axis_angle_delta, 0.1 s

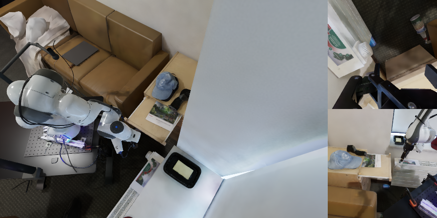R 444 -100 47, 12 9 -99, -38 92 4, 76. Camera 622 -485 1258, 4 45 -89, 100 -7 0

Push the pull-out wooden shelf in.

position: -2.6 3.2 -2.2; rotation: 0.01 -0.24 0.97 10.3; gripper: 8.3
